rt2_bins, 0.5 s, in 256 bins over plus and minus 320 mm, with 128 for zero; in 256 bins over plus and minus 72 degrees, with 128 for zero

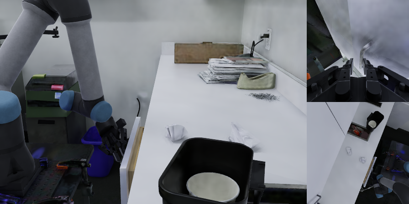R 300 222 -126, 45 -71 -54, 75 -4 67, 23. Camera 437 -780 409, -1 95 -31, 100 1 0

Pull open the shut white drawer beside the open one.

0 126 130 136 128 133 129 186
